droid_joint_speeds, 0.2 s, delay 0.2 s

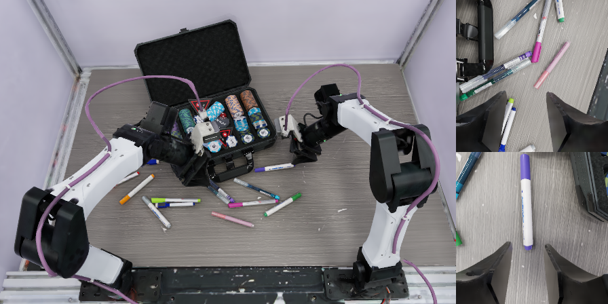R joints 10 111 77 -51 -42 -84, 342 -154 63, -6 67 -74, 100 10 1, 36. L joints -23 85 60 -38 41 30, 249 89 138, 5 -74 -67, -90 -32 28, 42. Camera -159 8 951, 50 2 -86, -1 -100 -3

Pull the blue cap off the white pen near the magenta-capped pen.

[0.00, 0.00, 0.00, 0.01, 0.01, 0.01, 0.59, 0.00, 0.00, 0.00, 0.00, 0.00, 0.00, 0.52]
